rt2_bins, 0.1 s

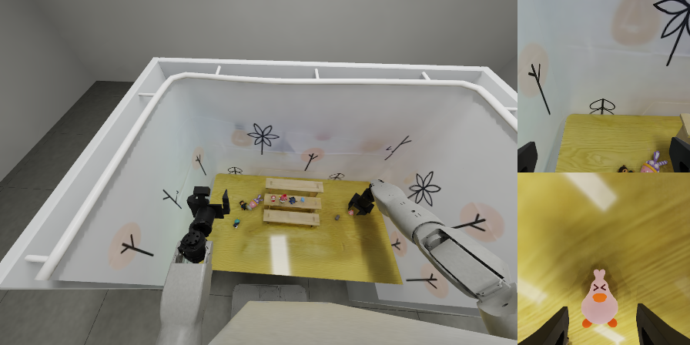R 527 -442 35, -11 11 -99, -68 -73 0, 46. L 452 235 391, 94 -3 -33, -3 -100 1, 89. Base. Head 0 58. Camera 161 62 988, 54 1 -84, 2 -100 -1

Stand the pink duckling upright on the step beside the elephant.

0 127 128 126 128 128 128 123 128 128 128 128 128 128 1 128 128 128 128 128
